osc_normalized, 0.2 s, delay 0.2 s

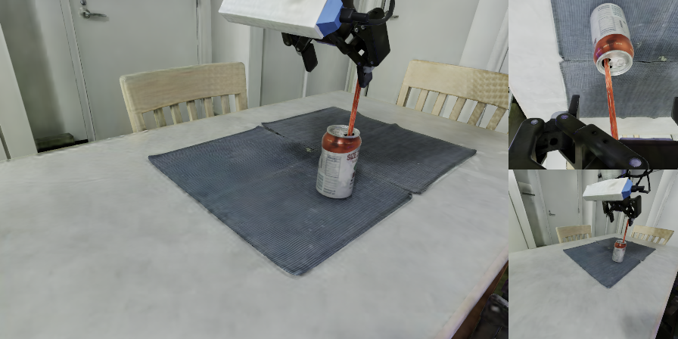R 471 104 221, 7 -56 -83, 100 6 5, 88. Camera 178 510 317, 67 -58 -46, -64 -77 4

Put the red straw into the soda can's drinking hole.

[-0.003, 0.001, 0.000, -0.003, -0.003, 0.000, -1.00]
